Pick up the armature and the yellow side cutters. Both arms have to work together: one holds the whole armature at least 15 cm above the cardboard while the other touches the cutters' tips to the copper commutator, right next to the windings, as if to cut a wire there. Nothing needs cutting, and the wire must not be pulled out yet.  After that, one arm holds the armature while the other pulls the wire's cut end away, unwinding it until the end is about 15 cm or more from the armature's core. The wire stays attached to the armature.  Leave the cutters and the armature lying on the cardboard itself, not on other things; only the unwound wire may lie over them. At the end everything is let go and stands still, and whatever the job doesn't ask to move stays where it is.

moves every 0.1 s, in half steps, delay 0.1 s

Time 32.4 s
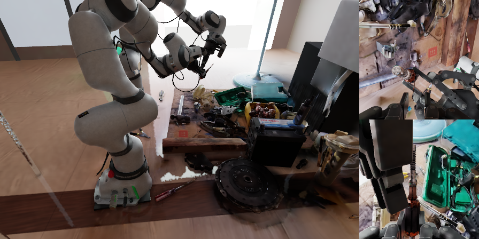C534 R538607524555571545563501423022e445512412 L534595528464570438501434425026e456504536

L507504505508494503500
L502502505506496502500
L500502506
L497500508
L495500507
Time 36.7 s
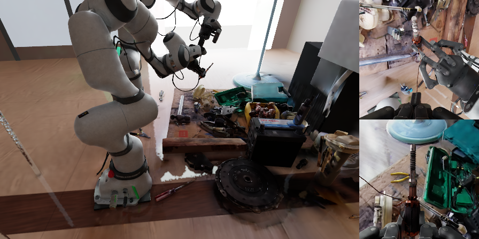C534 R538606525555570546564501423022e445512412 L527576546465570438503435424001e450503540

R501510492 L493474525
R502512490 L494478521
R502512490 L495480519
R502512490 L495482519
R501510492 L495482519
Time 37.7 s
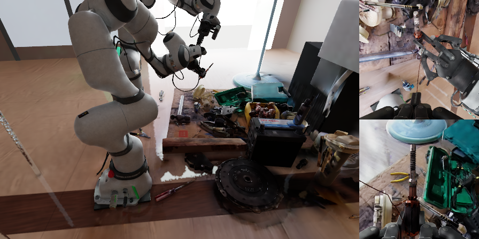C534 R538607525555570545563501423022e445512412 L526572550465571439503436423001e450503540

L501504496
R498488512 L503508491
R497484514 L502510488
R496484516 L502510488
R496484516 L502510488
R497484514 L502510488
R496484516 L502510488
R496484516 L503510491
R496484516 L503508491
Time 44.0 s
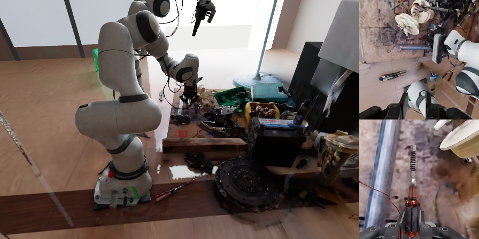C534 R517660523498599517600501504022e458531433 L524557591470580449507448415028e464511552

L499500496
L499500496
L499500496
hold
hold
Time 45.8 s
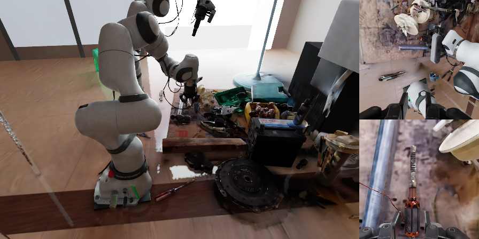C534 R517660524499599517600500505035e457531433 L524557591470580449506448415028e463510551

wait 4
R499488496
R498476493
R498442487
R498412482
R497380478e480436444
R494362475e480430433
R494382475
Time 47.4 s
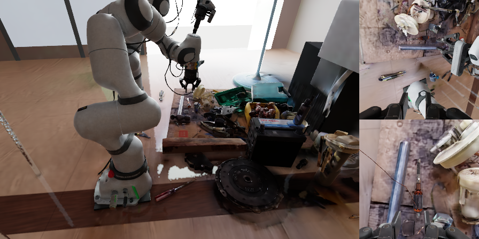C534 R516633522496598520600503505035e454519421 L524557591470580449507448415028e463510551

R507506492494502494500
R506504494494502494500
R505502498496502494500
R504502499
R504502499
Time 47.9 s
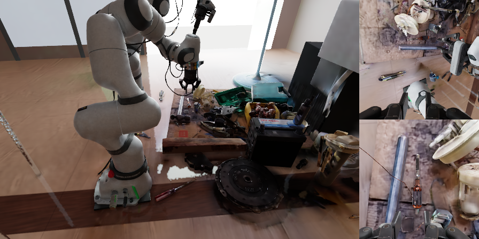C534 R516634520498599517600501504035e454519421 L524557591470580449507448415028e463510551

R506502502
R506500502
R506500502
R506502502
R504502501
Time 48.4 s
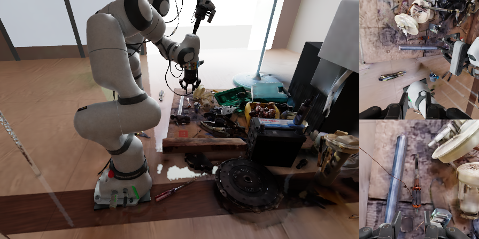C534 R517634520499599517600500504035e454519421 L524557591470580449507448415028e463510551

hold
hold
hold
hold
hold
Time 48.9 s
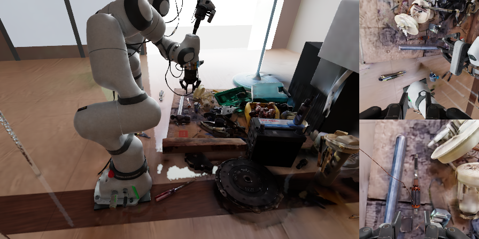C534 R517634520499599517600500504035e454519421 L524557591470580449507448415028e463510551

hold
hold
hold
hold
hold
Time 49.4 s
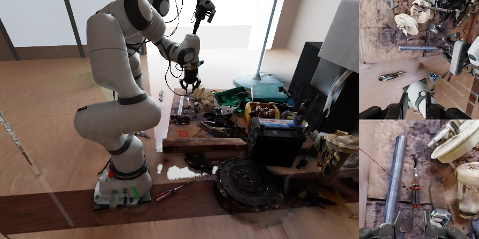C534 R517634520499599517600500504035e454519421 L524557591470580449507448415028e463510551

hold
hold
hold
hold
hold
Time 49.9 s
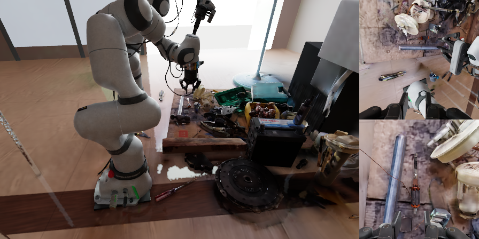C534 R517634520499599517600500504035e454519421 L524557591470580449507448415028e463510551

done
